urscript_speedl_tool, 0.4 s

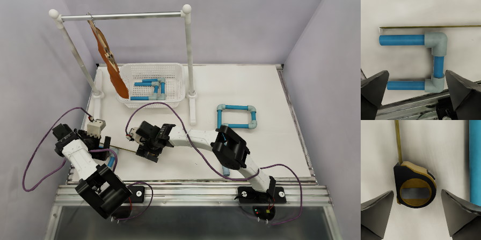R -126 937 357, -43 90 11, 26 1 96, 73. L -363 876 335, 14 87 47, 97 -2 -25, 86. Camera 967, 0 87 49, 100 0 0

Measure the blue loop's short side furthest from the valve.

speedl(in_tool([-0.003, -0.001, 0.006, -0.02, 0.01, 0.01]), a=5) # right
rq_move(35) # right
speedl(in_tool([0.000, 0.000, 0.000, 0.00, 0.00, 0.00]), a=5) # left
rq_move(1) # left
